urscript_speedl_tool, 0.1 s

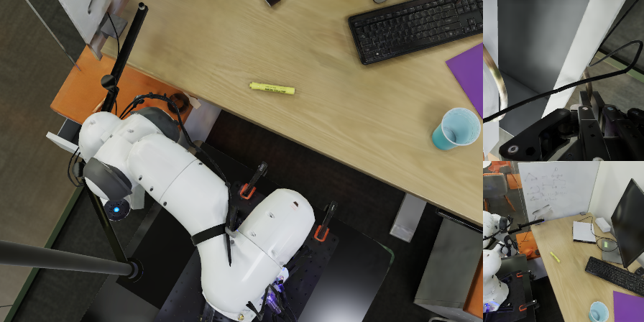R -433 1707 339, -31 84 45, -13 43 -90, 8. Camera 2156, 0 98 22, 100 0 0

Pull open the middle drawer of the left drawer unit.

speedl(in_tool([0.000, 0.000, 0.000, -0.02, -0.01, -0.04]), a=5)
rq_move(255)
